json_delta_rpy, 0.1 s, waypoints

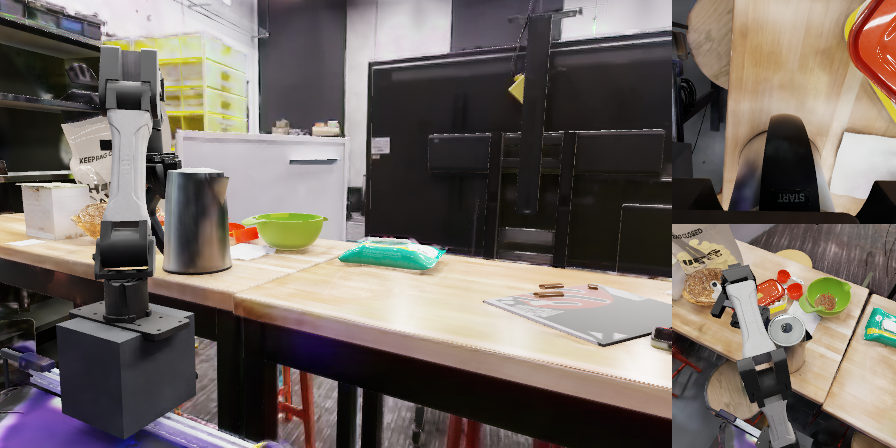R 293 216 167, 6 0 -100, 99 15 6, 37. Camera -469 -600 252, 88 45 -14, 46 -89 2

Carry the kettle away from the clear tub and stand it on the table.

{"arm": {"position": {"x": -16.2, "y": -14.8, "z": 14.3}, "rotation": {"roll": 0.2, "pitch": 0.6, "yaw": -0.6}, "grip": 0.00}}
